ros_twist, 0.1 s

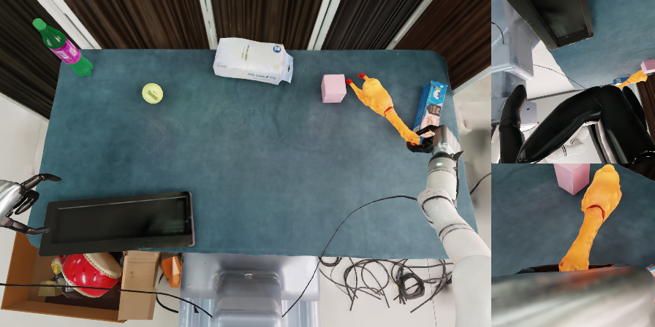R 572 -489 97, 51 52 -68, 69 -72 -3, 24, tips -15 96 115, -31 118 140, -31 76 88, -43 82 70, -59 83 59. L 369 449 268, -4 -76 -65, 97 -18 16, 104, tips 31 65 137, 45 159 139, 41 79 87, 54 82 72, 65 80 56. Camera 300 -8 899, 25 2 -97, -1 -100 -2

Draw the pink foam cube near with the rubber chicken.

right_twist: {linear: {x: 0.020, y: 0.013, z: 0.001}, angular: {x: 0.00, y: 0.00, z: 0.00}}
right_gripper: {position: 0.000}
right_thumb: {thumb_x: 0.000, thumb_y: 0.000, thumb_z: 0.000}
right_index: {index_x: 0.000, index_y: 0.000, index_z: 0.000}
right_middle: {middle_x: 0.000, middle_y: 0.000, middle_z: 0.000}
right_ring: {ring_x: 0.000, ring_y: 0.000, ring_z: 0.000}
right_little: {little_x: 0.000, little_y: 0.000, little_z: 0.000}
left_twist: {linear: {x: 0.000, y: 0.000, z: 0.000}, angular: {x: 0.00, y: 0.00, z: 0.00}}
left_gripper: {position: 0.104}
left_thumb: {thumb_x: 0.000, thumb_y: 0.000, thumb_z: 0.000}
left_index: {index_x: 0.000, index_y: 0.000, index_z: 0.000}
left_middle: {middle_x: 0.000, middle_y: 0.000, middle_z: 0.000}
left_ring: {ring_x: 0.000, ring_y: 0.000, ring_z: 0.000}
left_little: {little_x: 0.000, little_y: 0.000, little_z: 0.000}
